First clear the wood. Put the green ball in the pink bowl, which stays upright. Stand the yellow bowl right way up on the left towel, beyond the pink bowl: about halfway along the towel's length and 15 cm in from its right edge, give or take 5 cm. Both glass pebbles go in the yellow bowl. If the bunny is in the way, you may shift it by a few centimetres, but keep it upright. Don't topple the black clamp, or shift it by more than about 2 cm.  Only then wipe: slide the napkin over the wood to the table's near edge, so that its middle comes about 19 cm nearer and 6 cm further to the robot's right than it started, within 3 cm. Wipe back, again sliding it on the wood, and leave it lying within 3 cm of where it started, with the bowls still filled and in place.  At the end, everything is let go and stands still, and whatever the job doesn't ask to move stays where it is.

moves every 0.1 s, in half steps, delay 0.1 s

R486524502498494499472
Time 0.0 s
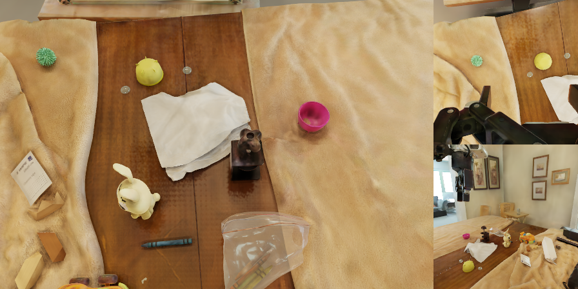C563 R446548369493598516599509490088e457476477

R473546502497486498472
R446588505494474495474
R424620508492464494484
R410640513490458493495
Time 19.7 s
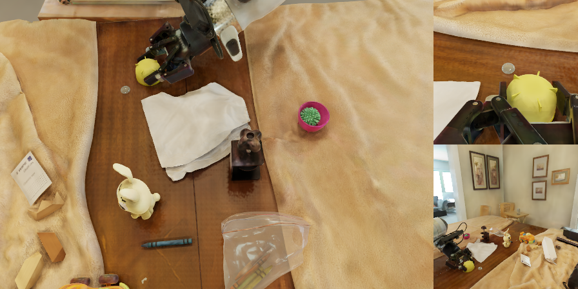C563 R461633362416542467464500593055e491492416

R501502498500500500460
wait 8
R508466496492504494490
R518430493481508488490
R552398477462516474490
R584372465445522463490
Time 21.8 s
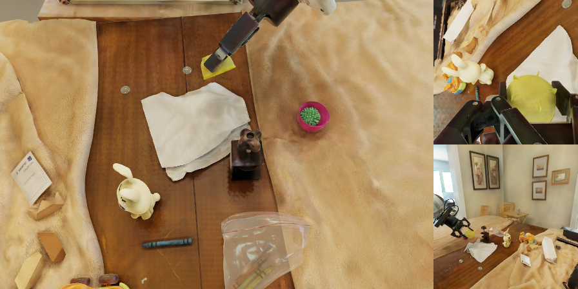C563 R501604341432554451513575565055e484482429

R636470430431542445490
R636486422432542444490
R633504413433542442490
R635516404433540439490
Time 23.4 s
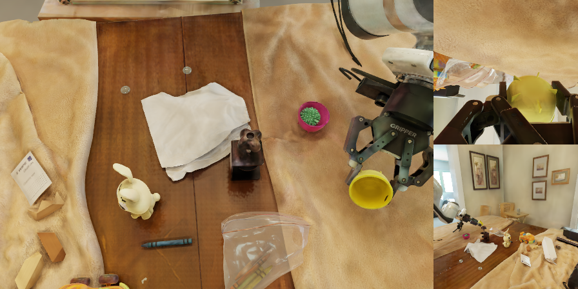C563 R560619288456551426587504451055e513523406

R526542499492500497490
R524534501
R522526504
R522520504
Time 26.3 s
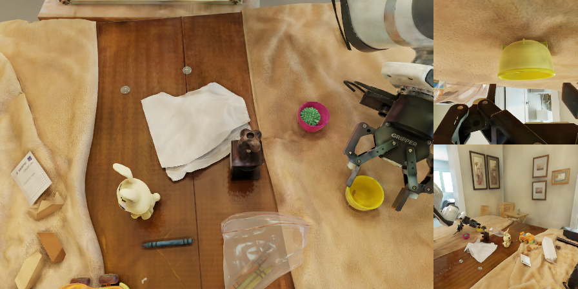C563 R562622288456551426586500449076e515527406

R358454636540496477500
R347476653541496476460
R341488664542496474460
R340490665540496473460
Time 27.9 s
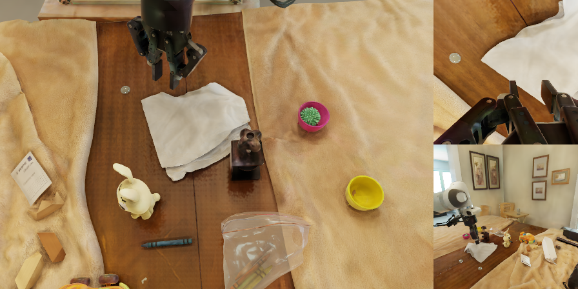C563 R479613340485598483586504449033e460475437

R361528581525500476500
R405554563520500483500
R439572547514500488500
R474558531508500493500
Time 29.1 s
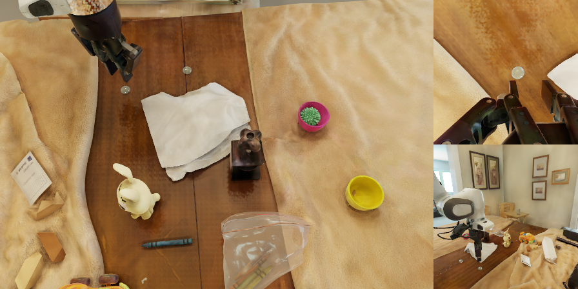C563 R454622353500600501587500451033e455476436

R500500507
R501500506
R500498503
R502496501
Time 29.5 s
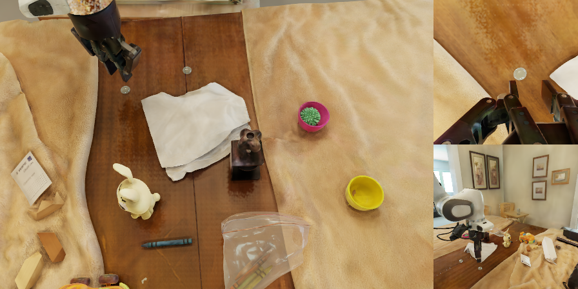C563 R454623353500600501587500451033e455476436

R502496501
R503496500
R503496500
R502496501
hold
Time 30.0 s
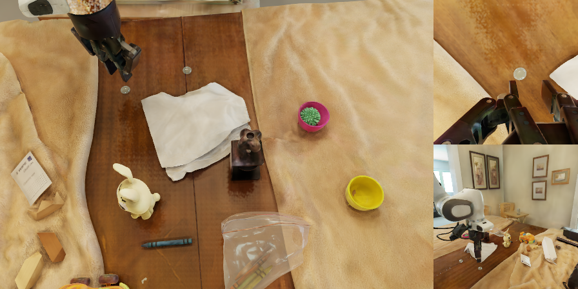C563 R454623353500600500587500450033e455475436

hold
hold
hold
hold
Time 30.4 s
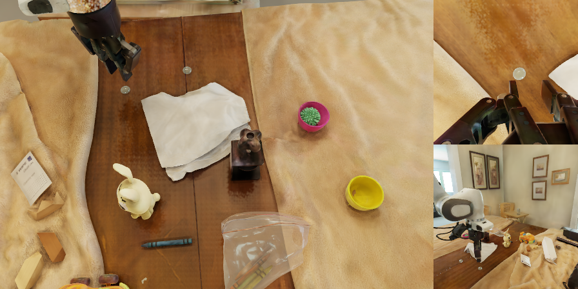C563 R454622353501600500586500450033e455475436

hold
R499522502
R495544504
R495562504
R493576500
R494572495
R494564491
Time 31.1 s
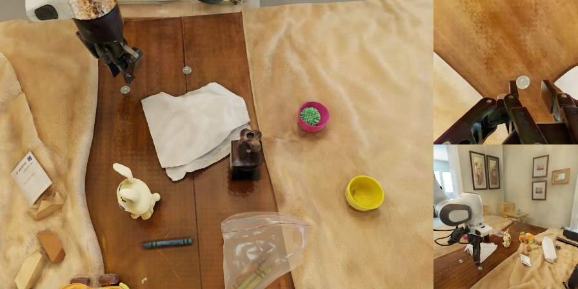C563 R454628355501600500586499448033e457476432

R493552490
R492544487
R491532486
R490524483
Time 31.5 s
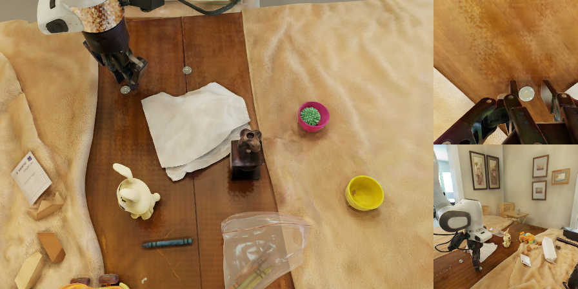C563 R454634356501600501586500448033e459478427

R490518483
R492514481
R493514482
R493514482
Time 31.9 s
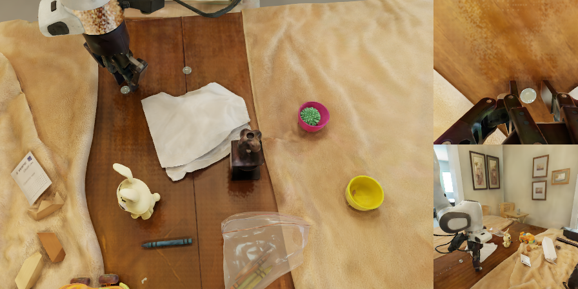C563 R454635356501600501586500448033e459479425

R494514485499496502466
R494512491499498502466
R496508495500498500469
R498504499502500501479
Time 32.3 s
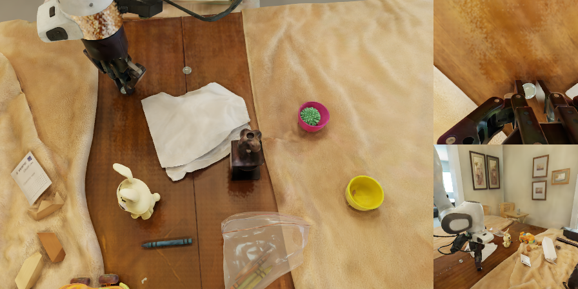C563 R453636354501600500586499450019e460480423

R500504503502500501482
R499504504502500501482
R501504506502500501482
R501504506
R501504506
R501504506
R501504506
R501504506
R501504506
R501504506
R501504506
R501504506
R501504506
R501504506
R501504506
R501476506
R501446506
R516400499
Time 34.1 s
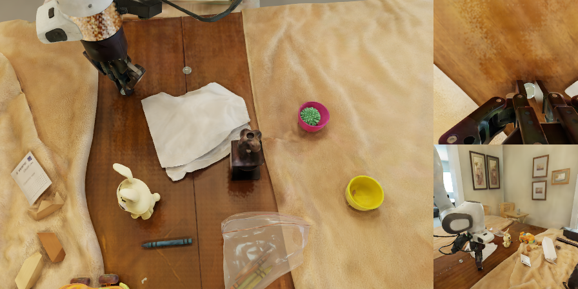C563 R453636353500600499587500451018e460480424

R533356500
R580350490500504497490
R618362486498506496490
R650406483498504496490
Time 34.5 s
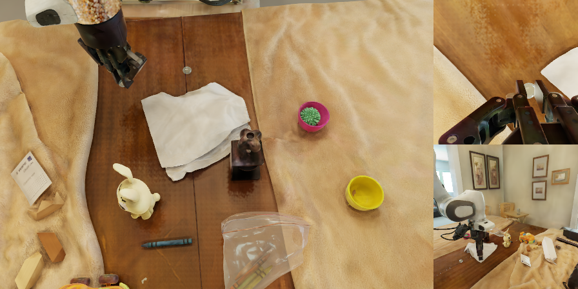C563 R456624349499600500588500452018e457477432

R664446479
R666474473500504500490
R667488465503506500490
R661496453503508500490
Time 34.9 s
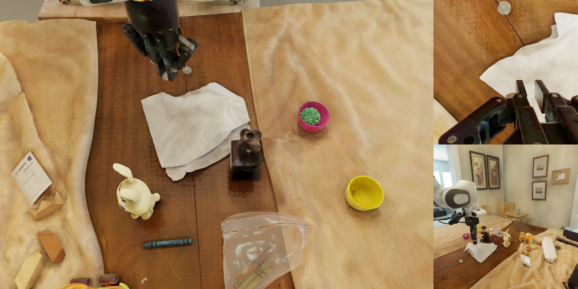C563 R483612344503600495588495453018e460475437

R658498444503508500490
R655498431502508501490
R653496423503508502490
R649496415503508502490
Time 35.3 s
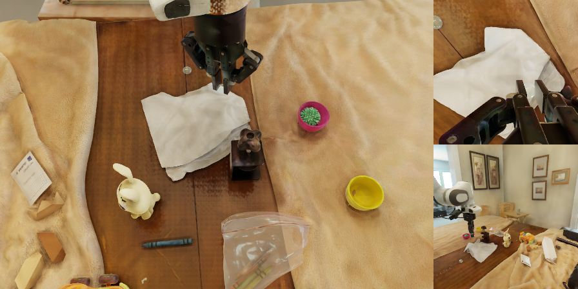C563 R508612335505600494588493453018e469479428

R648494406503506502490
R643494397502506501490
R640494390502508501490
R637494385500508503490
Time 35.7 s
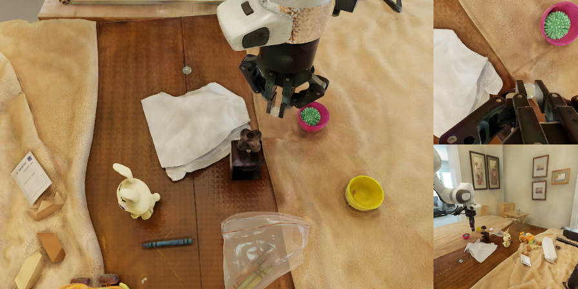C563 R527612324506600493588492453018e478485419

R636494382500508503490
R635496381500506503490
R634500383500506503490
R610510400500506503490
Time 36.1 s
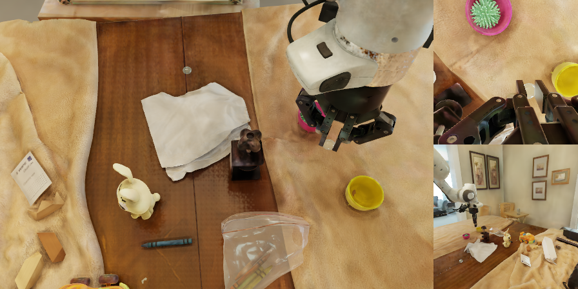C563 R550612307508599492588489453018e489499406

R587518418499508504490
R553514447499508504490
R528502469501506506490
R514488485501506506490
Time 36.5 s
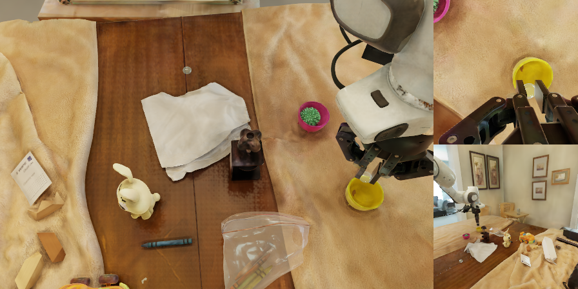C563 R561617296509599492587488453018e496513398

R506476495501506506490
R503472500501506506490
R499472504501506506490
R498478503501506506490
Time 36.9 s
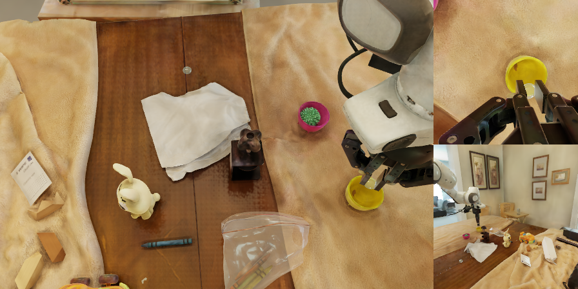C563 R563617294508599492587489452018e497516396

R495486504499504504490
R493492502
R490498503
R490498503
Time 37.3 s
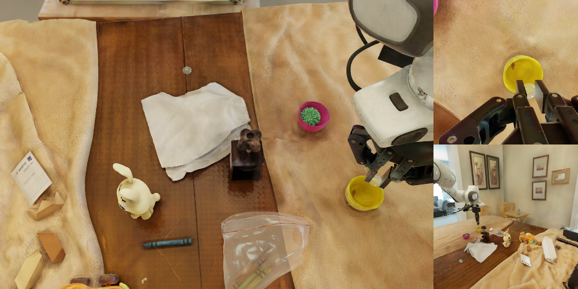C563 R564615294507599492586490450018e498516397

R492498504
R494498505
R496498505
R496498505
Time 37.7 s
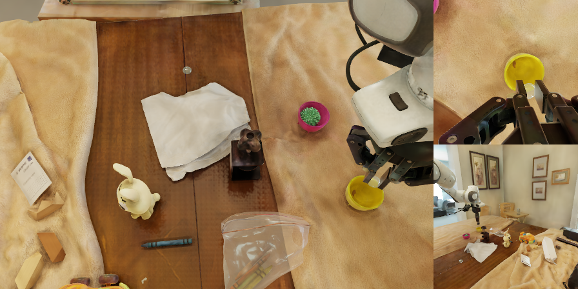C563 R563615294506599491586490450018e498516397

R498500506
R498500506
R499500504
hold
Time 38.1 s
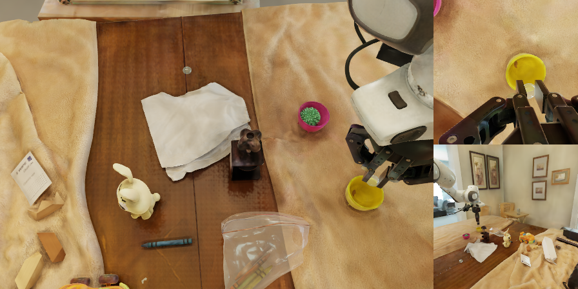C563 R563615294506599492586491450018e498516397

hold
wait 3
R508518493
R513536490
R517552488
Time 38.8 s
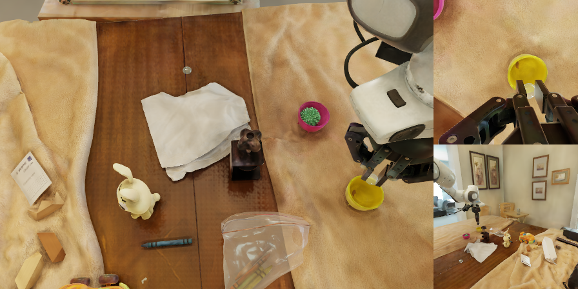C563 R563615295506600492586491450018e498515397

R518562483
R518560479
R518554476
R519536474
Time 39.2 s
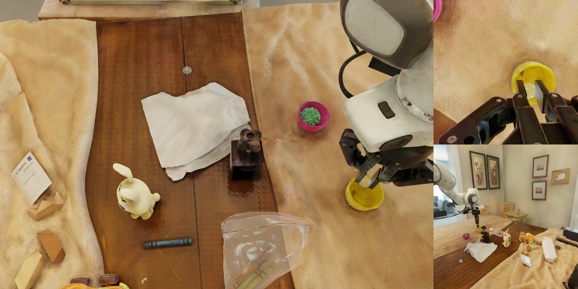C563 R563622296505600493586492450018e499518396

R519522474
R519512474
R518508476
R518510476497500498514
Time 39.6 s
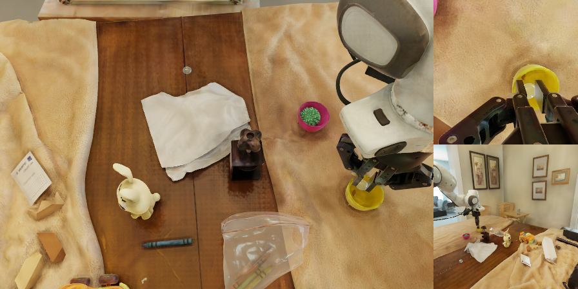C563 R563624296505600493586493450018e499519396

R517510478497500498505
R516510479497500498505
R512506481
R508500486
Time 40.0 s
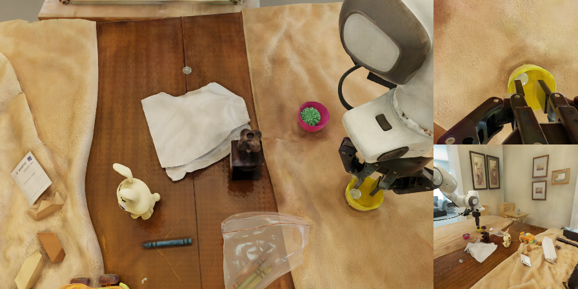C563 R564626294505600493586492450022e500521395

R504496491
R501494496
R497494500
R496496502
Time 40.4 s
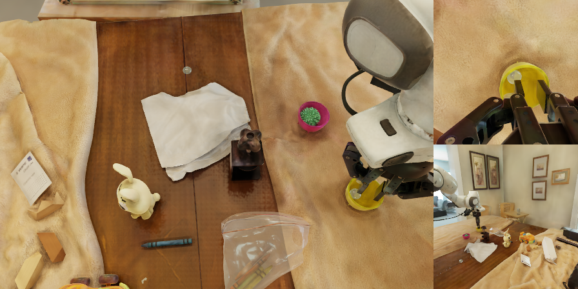C563 R566626292506599491586491450022e500524394

R495498504
R496498505
R498498506
R498498506
R498498506
R496498505
R496498505
R496498505
R496498505
R496498505
R496498505
R496498505
R498498503
R498498503
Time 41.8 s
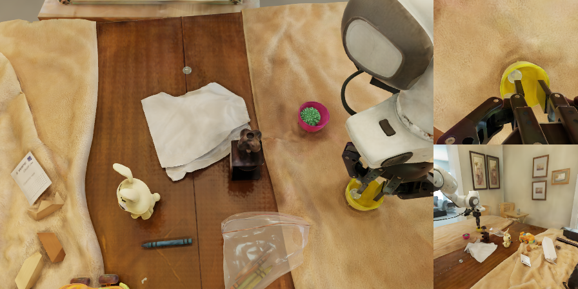C563 R565626292506599491586490450022e500523394

hold
hold
hold
hold
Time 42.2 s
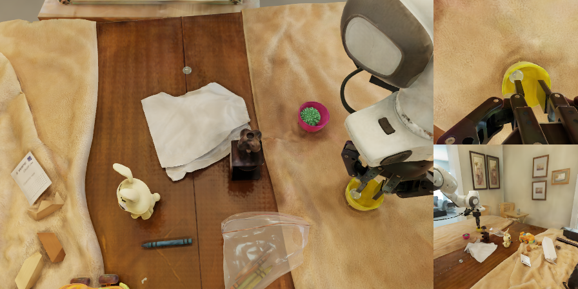C563 R565625293506599492586491450022e500523394

hold
R492464507
R484428515
R448412549503500502500
R415410583
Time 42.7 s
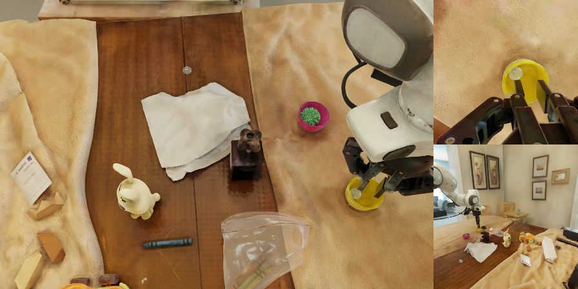C563 R564621293506599491586490450022e498519396

R380436615506500505500
R360462635506498505500
R352482644505498504511
R348492646503498502511
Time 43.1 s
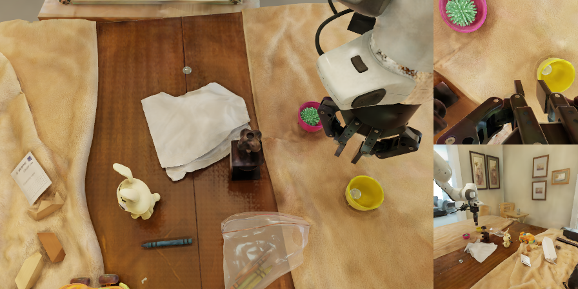C563 R551612306504600494586493449023e491502405

R349494644502498501509
R352490639502498501500
R353486635
R357484630500498500500
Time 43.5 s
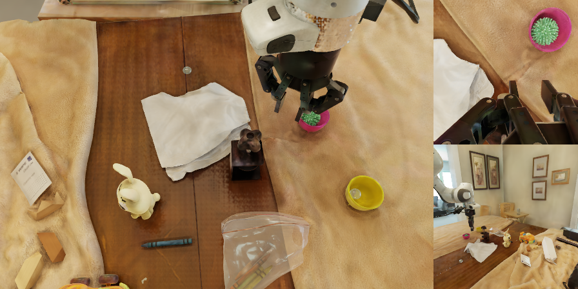C563 R530613326502600497586497449033e480487418

R359482627
R362480624498500499500
R362480619500500497500
R365480616
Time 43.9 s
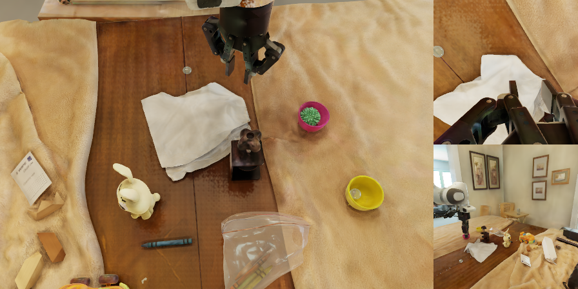C563 R512613344500600500586500450034e470478430

R372500606498500496500
R380520600497500498500
R414544568
R447562537
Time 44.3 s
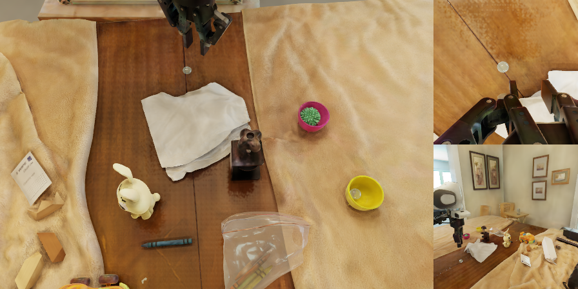C563 R490616365499600502586502450034e459474445

R476544505
R490524483
R494508468
R496498462
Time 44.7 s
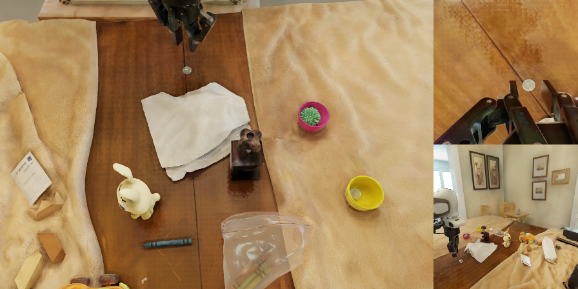C563 R486623372500600502586501450034e457473446

R496498462
R497498465
R498500473
R499500482
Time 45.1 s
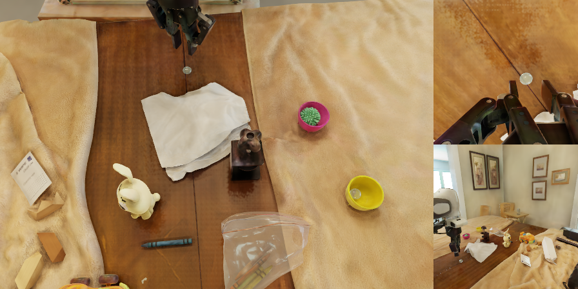C563 R485622369500600500586500450034e458474445

R502502491
hold
hold
R502498504
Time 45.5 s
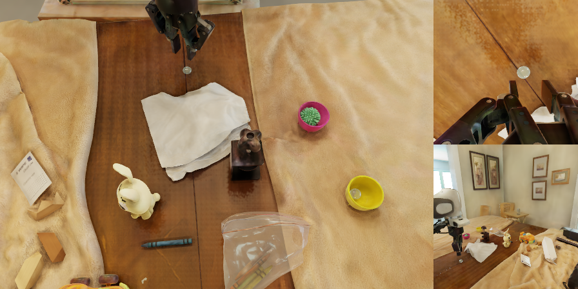C563 R485623367500600500586500450034e458474443

R502496504
R502496504
R502496504
R502496504
R502496504
R502496504
R502496504
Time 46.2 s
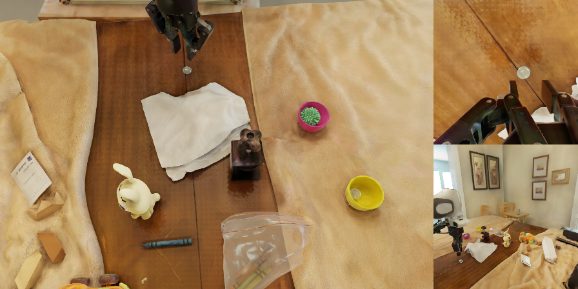C563 R485623367500600500586500449034e459474443

R502496504
R502496504
R502498504
R501498506
R501500506
R500500507
R500500507
R499500504
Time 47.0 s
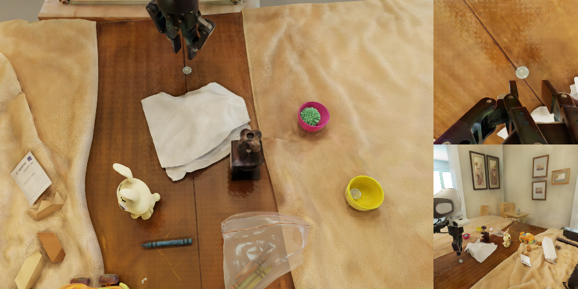C563 R485622367500600500586499450034e458474444

hold
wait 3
R500522503
R504544505
R505562504
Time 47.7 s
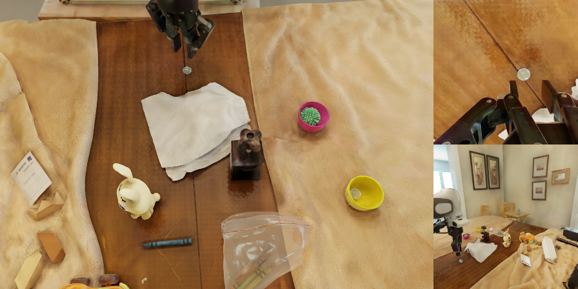C563 R485623368500600500586500449034e459474443

R504576498
R503574492
R503566490
R502554487
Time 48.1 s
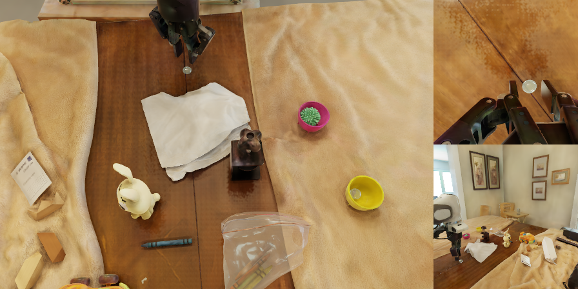C563 R485630370501600501586500449034e461475438

R505546484
R506534482
R504526481
R504518481
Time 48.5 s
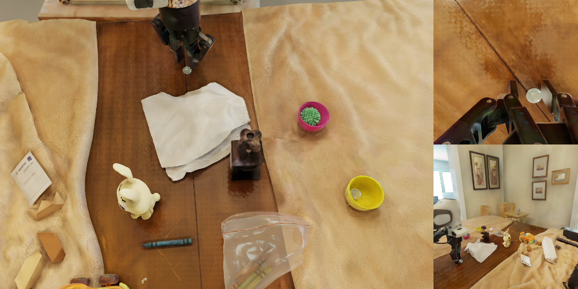C563 R485634371500600501586500449034e464476433

R504516478
R504514478
R504514478
R503514482499498502466
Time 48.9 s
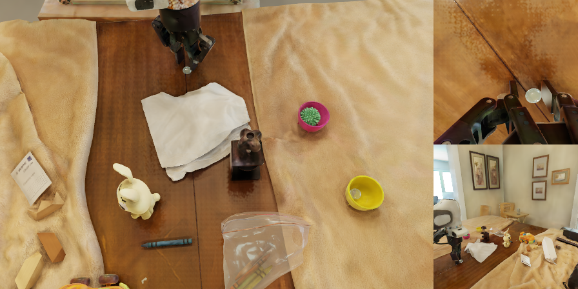C563 R485635370501600501586500449034e465477432

R503512490499498502466
R502508494500498500469
R501504498500500500479
R500504503500500500482
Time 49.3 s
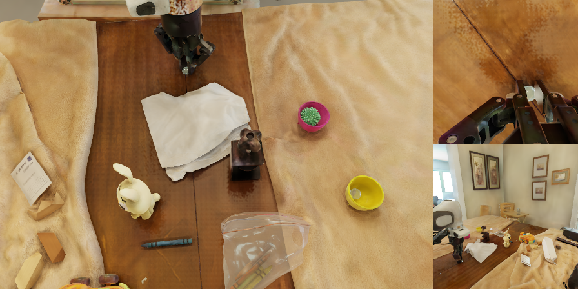C563 R486636368500600500586500450018e466478430

R499504504502500501482
R499504504502500501482
R499504504
R499504504
R499504504
R499504504
R499504504
R499504504
R499504504
R499504504
R499504504
R499504504
R499504504
R499504504
R499476504
R499450504500498500490
R508406496500496500490
R514364491500494500490
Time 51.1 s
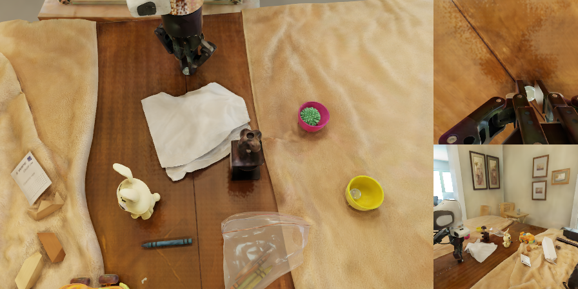C563 R487635367501600500587499450018e465477431

R544352465497490500490
R568358443496488499490
R591400426496484499490
R603442413497484500490
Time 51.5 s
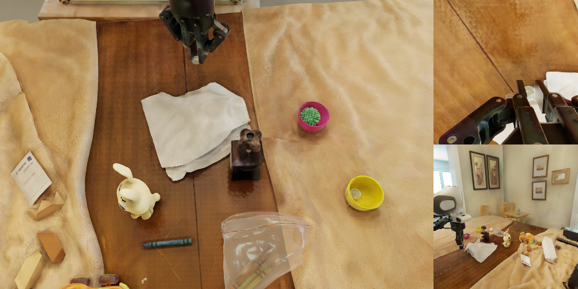C563 R495617359502600497590496456018e461475440

R611474403499484502490
R612496394500484503490
R616504387502484504490
R616506382503484502490
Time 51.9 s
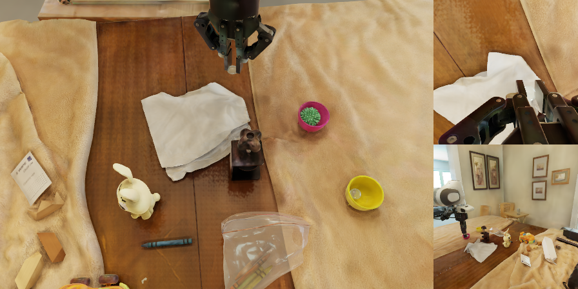C563 R512611345504600492593493464018e467477434

R617502378502484501490
R616500377502482501490
R616496377500482503490
R617494375500482503490
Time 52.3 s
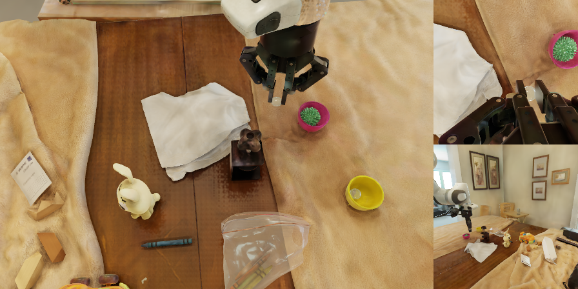C563 R531612328506599491596492473018e477484421

R618492374500482503490
R619492372499484502490
R614496373499484502490
R610500375498484503490
